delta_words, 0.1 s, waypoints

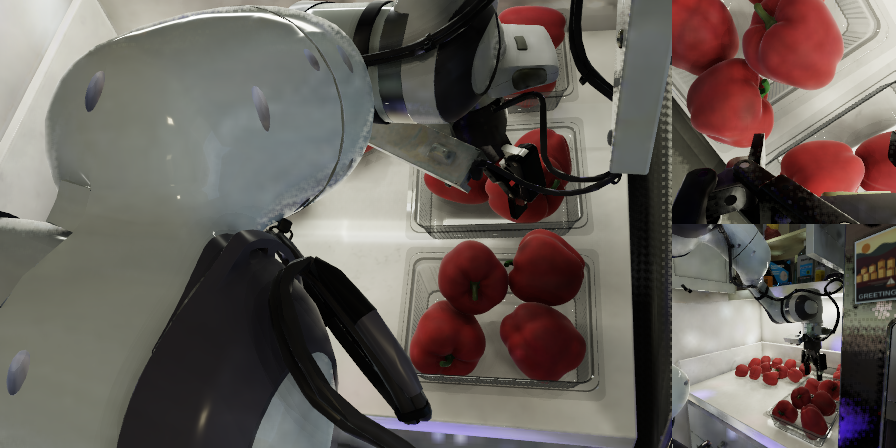R 23 706 513, 7 99 -9, -73 11 67, 87. Camera 848, -17 80 57, 98 21 0

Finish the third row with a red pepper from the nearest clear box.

R right 31 up 4 near 34 ccw 2 tipleft 2
